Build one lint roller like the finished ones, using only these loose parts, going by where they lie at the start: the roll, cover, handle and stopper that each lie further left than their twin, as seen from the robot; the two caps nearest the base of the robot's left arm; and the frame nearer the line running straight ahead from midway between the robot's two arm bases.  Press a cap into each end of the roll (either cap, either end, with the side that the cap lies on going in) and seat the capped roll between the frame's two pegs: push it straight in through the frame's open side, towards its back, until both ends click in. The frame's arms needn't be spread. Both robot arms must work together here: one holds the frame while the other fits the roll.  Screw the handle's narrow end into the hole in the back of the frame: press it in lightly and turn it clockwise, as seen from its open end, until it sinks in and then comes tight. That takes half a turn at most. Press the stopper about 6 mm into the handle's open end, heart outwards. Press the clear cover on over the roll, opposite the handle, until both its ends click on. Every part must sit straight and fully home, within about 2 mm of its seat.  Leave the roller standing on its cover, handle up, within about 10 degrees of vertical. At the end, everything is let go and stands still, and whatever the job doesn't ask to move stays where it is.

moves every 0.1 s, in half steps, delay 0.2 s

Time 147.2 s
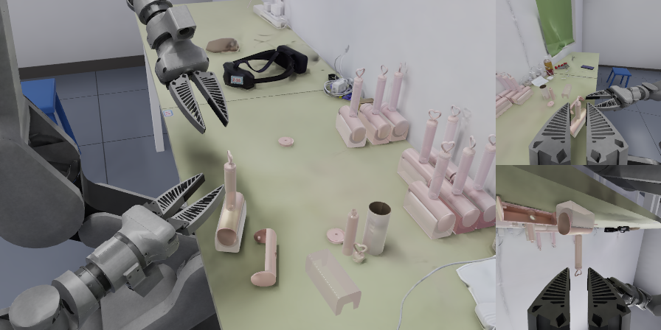C534 R483628426565485574425501566043e377585342 L483609445544553427414502449039e381554562

hold
hold
hold
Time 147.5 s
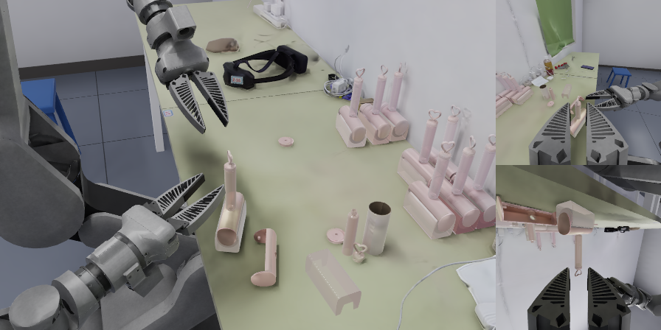C534 R483628426565485574425501566043e377585342 L483609445544553427414502449039e381554562

done
